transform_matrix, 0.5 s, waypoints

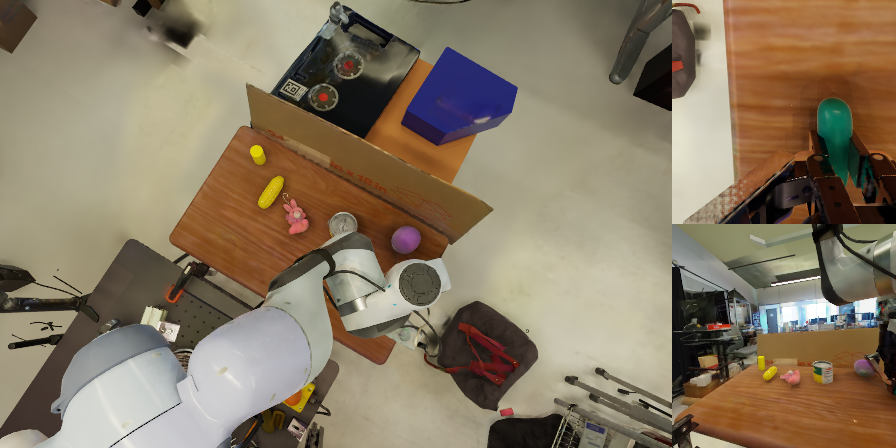R 567 -274 24, 2 0 -100, -9 100 0, 18. Camera 461 -167 1056, 15 8 -98, 54 -84 1
matrix: -0.996 -0.092 0.017 0.567 -0.092 0.996 -0.003 -0.274 -0.017 -0.005 -1.000 0.024; gripper: 0.018

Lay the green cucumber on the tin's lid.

matrix: -0.994 -0.106 0.004 0.558 -0.106 0.994 0.002 -0.272 -0.004 0.002 -1.000 0.079; gripper: 0.000
